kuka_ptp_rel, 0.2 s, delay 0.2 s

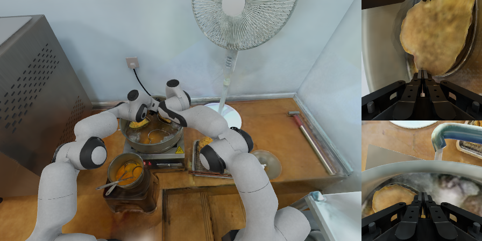R joints 25 54 0 -59 -3 122 58, 747 -41 276, 16 3 -99, -96 -22 -16, 2. L joints -2 55 -24 -72 16 156 54, 816 69 282, 45 -31 -84, -71 45 -55, 1. Camera -58 -64 1201, 63 -2 -77, -6 -100 -3

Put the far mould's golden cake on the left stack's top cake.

R: PTP_REL {A1 -1.79, A2 -7.47, A3 0.94, A4 -8.93, A5 1.09, A6 2.97, A7 -3.85}
R: GRIP(0.1)
L: PTP_REL {A1 -1.70, A2 -3.43, A3 0.79, A4 -0.92, A5 0.34, A6 -1.67, A7 -4.81}
L: GRIP(0.4)
